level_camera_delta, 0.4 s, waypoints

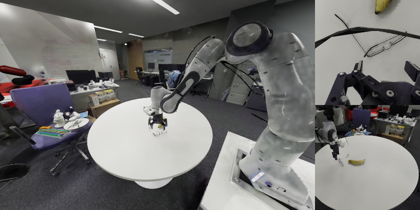R 2 493 566, 2 100 -1, 99 -2 -17, 87. Camera 571, 0 44 90, 100 0 0

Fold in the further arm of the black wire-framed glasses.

R491516499494499502499
